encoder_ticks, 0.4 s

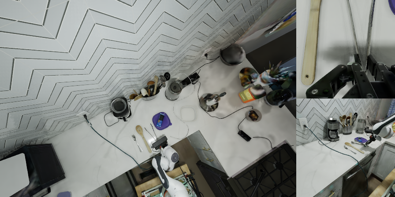R joints 22 -14 -35 -152 26 160 134, 489 -82 33, 40 18 -90, 18 -98 -11, 21. Camera 580 -12 1516, 23 -9 -97, -37 -93 0
2300,1890,1652,314,2347,3874,3572,21

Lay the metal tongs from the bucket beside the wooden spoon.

2339,1927,1626,332,2409,3904,3514,0
